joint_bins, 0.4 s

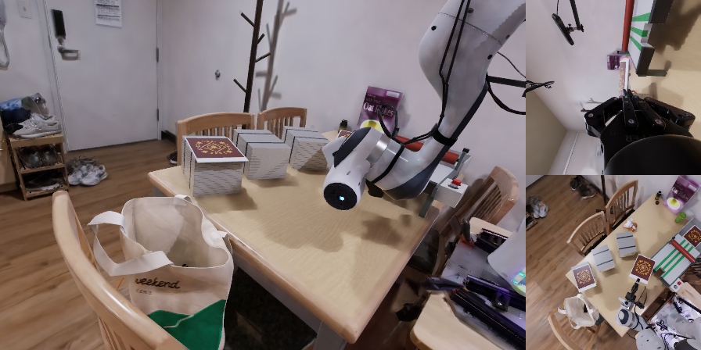R joints 51 32 -16 -131 -72 92 70, 473 0 189, 35 -93 3, -2 -4 -100, 4. Camera 152 821 439, 58 -70 -42, -71 -68 15

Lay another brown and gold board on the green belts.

113 126 126 120 137 128 134 0
